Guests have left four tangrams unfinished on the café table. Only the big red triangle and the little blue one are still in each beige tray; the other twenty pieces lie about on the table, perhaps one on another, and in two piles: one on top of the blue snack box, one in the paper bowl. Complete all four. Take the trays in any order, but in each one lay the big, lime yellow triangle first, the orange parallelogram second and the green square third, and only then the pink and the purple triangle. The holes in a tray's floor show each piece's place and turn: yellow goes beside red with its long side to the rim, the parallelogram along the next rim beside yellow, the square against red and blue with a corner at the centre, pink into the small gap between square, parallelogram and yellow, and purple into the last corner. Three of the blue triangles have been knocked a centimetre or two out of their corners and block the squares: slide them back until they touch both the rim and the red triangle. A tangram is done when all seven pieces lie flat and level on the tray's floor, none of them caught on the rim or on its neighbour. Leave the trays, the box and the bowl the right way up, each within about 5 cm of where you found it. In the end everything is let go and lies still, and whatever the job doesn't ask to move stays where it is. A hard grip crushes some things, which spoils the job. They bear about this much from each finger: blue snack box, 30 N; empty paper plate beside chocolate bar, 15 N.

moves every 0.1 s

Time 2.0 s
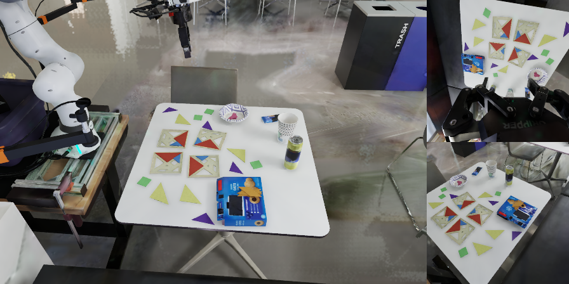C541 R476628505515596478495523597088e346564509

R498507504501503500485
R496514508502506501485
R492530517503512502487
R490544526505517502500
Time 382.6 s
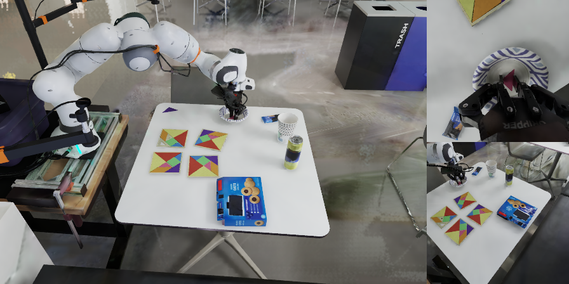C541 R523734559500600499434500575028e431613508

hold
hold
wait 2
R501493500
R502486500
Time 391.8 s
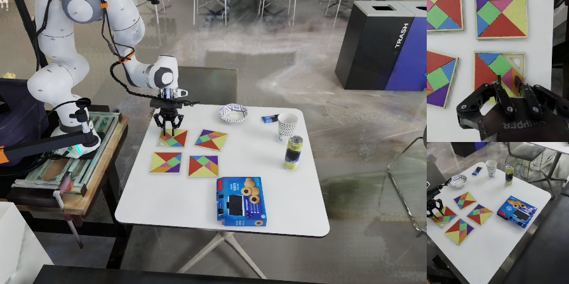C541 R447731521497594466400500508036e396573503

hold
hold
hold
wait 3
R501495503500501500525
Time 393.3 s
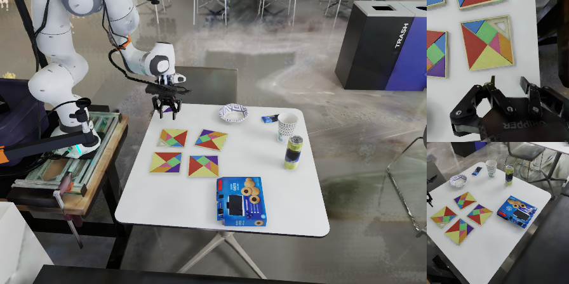C541 R443725547499598479403504526061e390571509

R498501574515520496500
R499507576515520497500
R500513577516520498500
R500524566514517500500
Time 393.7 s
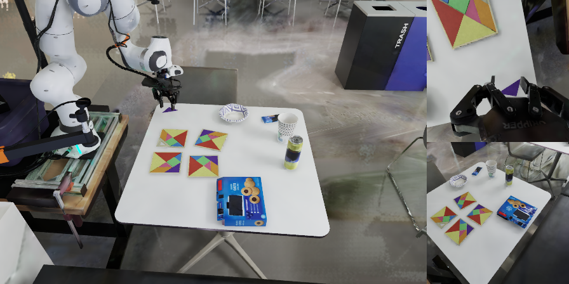C541 R441724567502600491409505542061e393572512

R503533553512514501500
R506535533508510502500
R507534520506507502500
R508525512504504502500
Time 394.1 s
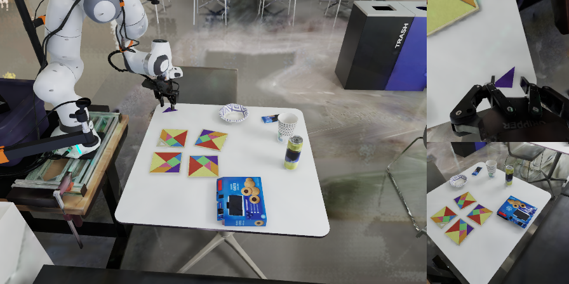C541 R440731576500600497413502549061e401577514

R508517509503502501500
R508511509503502500500
R508507508503502499500
R508507507502502499500
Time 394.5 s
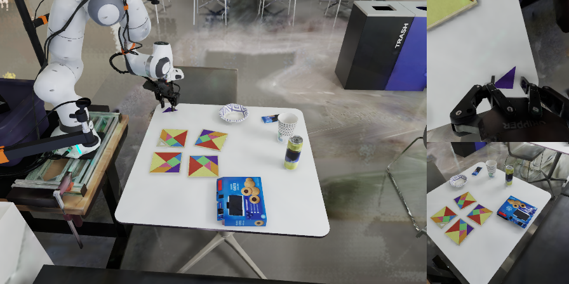C541 R440733577500600498413501549061e404579515

R507507506502502500500
R506506505
R504505504
R502504503
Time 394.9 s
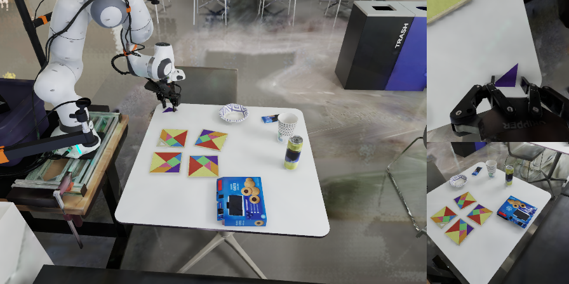C541 R442735578500600499414500550061e406581515

R500502501
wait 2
R500498499
R500498499
R500498499
R500498499
R500498499
R500498499
R500498499
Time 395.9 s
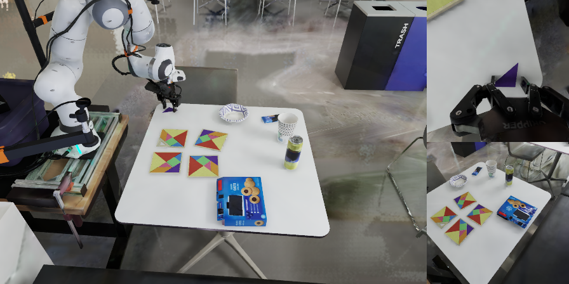C541 R442735578499600500414499551061e407582515

R500498499500500499478
R500498499500500499478
R499498499500500499480
R497500499500500500490
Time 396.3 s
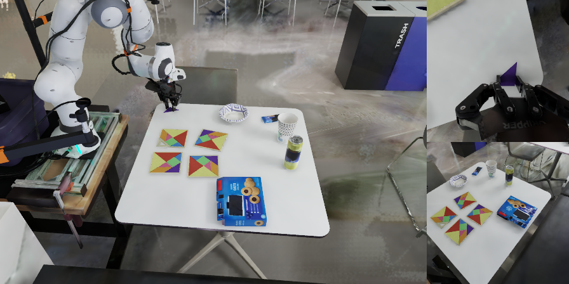C541 R443734579501600500414501550039e406581515

R496503498
R496503497
R498502498
R498502498
R498502498
R498502498
R498502498
R498502498
R499495498
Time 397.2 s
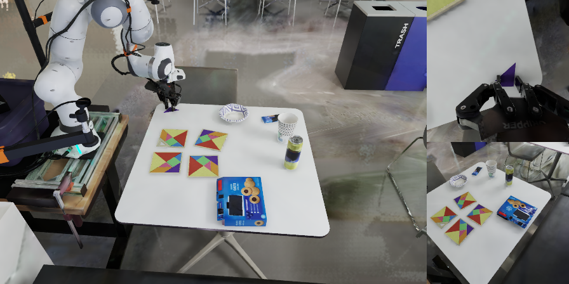C541 R442734579500600500414501550039e405581515

R499488499
R499476486499510500500
R500465474498520498500
R502462453496534495500
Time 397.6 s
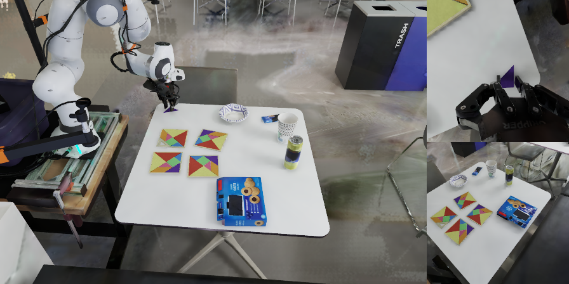C541 R441731575499600500421499561039e402578513

R502464437494546492500
R499472427493553490500
R498478424494557489500
R499483423496559488500
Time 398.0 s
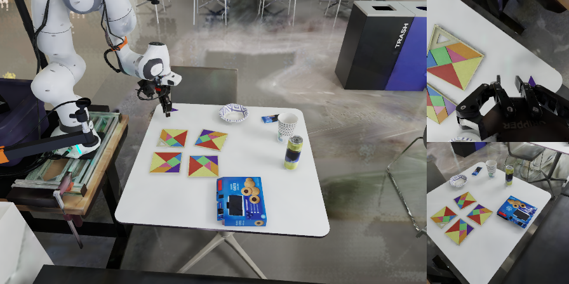C541 R440726554503600493464508593039e388570511

R500486424498559487500
R501488425499559485500
R502490425499558484500
R501493425500558484500
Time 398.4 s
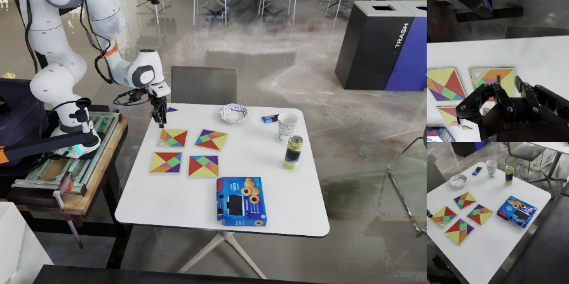C541 R439725530509599487525511596039e379566509

R502496426501558483500
R502503436501551485500
R503510445502544486500
R506514464502531490500
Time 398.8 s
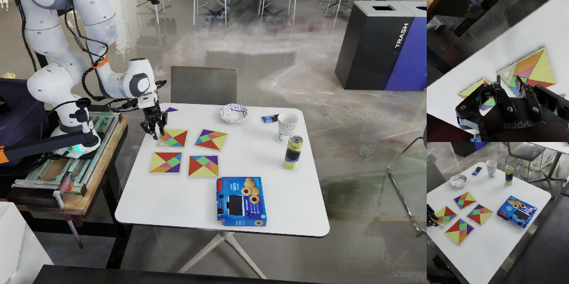C541 R436727511515597481568504573039e378566504

R508517481502519493500e530511479
R514513494502509496500
R518508500501503498500
R519504501
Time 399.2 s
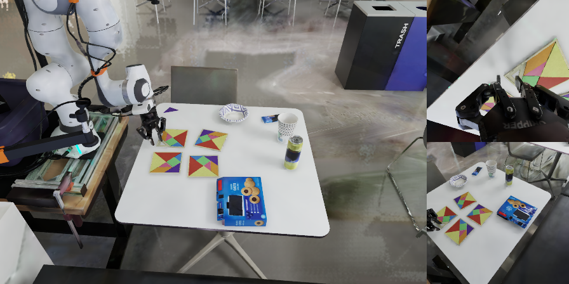C541 R435730508515597481577501564039e383568500

R519501500
R517500499
R517499499
R514499499
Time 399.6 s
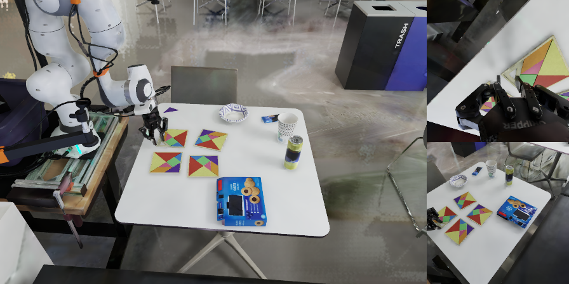C541 R437730508516597481576500564039e384568499

R509500499
R504501499
hold
hold
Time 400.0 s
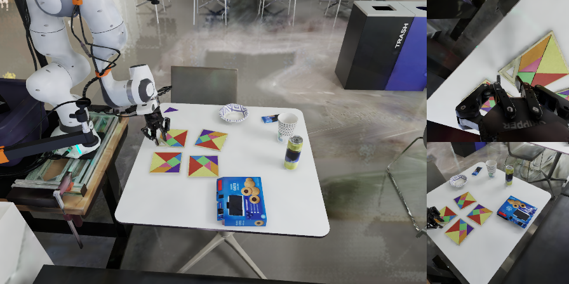C541 R439731508517597480576500565039e385569499

hold
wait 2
R500491500
R501484500
R501465500
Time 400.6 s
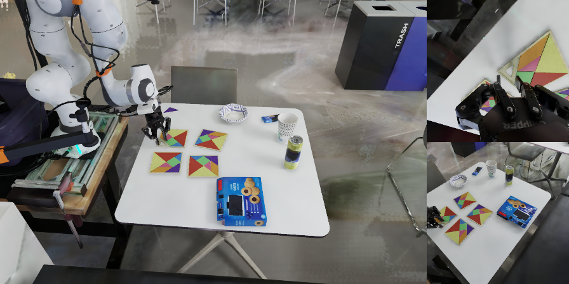C541 R440730508516597480577500564039e383568500

R499448499
R496428499e380480540
R494412499499496497500e354487529
R492400502499494497500e340498513
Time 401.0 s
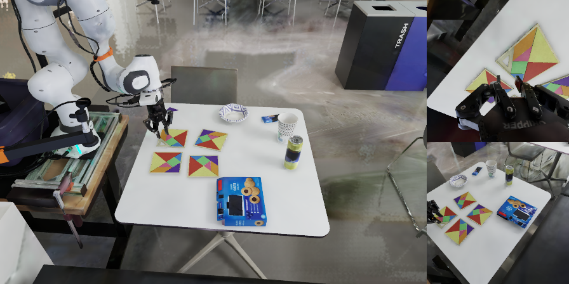C541 R443718507513597478578504563039e367565507

R489391507501493498500e336510496
R487389518504489499500e348521481
R486395525506486500500
R487416537507478504500
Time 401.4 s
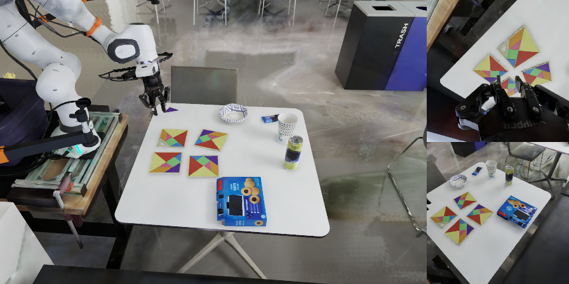C541 R442688510514597478572506569039e333566506

R490434548508472508500
R494460565510463513500
R497480576511456516500
R499493575511457517500e542485491
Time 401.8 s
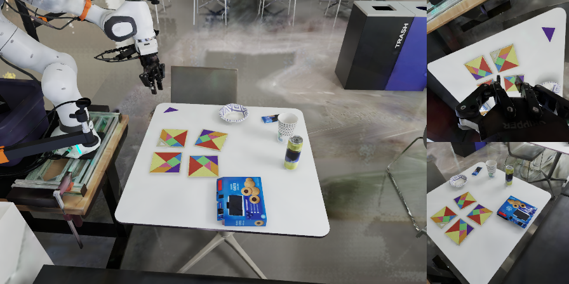C541 R440674527511599488543506590039e325569498

R501500569511460516500e548484500
R503502552509470513500
R504501539507477510500
R502500525506485507500
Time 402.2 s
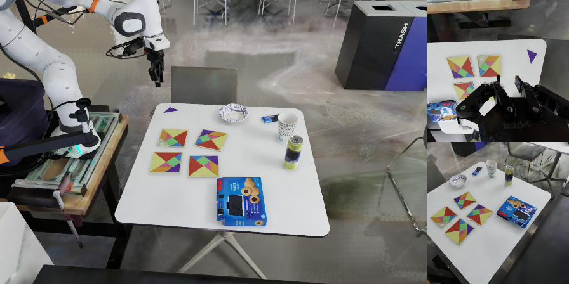C541 R440675541503600495514504599039e335566498

R501498516505490505500
R500497510504494503500
R499496508504496503500
R498496507504497503500
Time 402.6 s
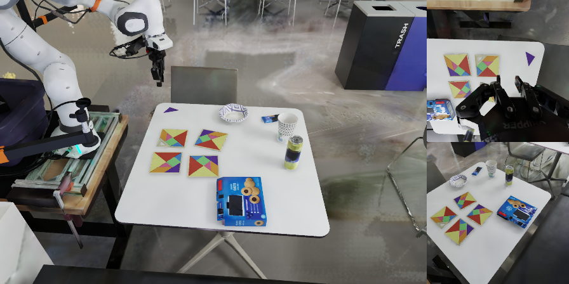C541 R441675542502600496509504600039e338565499

R498496507504498503500
R499496506504498502500
R500498504503499501500
R500499502
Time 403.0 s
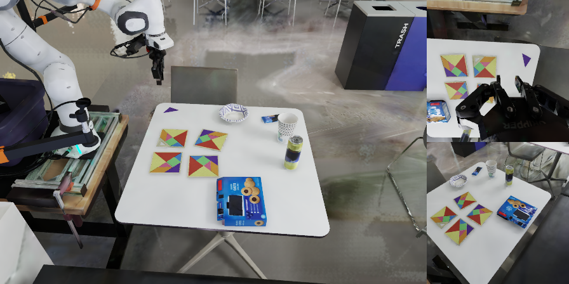C541 R440674544500600500507500600039e338565498

hold
hold
hold
R500507505500499500523
